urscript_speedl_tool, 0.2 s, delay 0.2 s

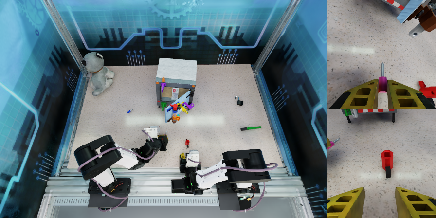R 107 944 292, -8 40 91, 100 8 5, 33. L -9 940 389, 46 49 74, 84 -50 -20, 9. Camera 984, -1 86 51, 100 1 0

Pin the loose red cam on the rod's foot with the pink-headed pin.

speedl(in_tool([-0.001, -0.004, -0.001, 0.00, 0.00, 0.00]), a=5) # right
rq_move(165) # right
speedl(in_tool([0.002, 0.026, 0.003, -0.06, 0.02, -0.02]), a=5) # left
rq_move(255) # left
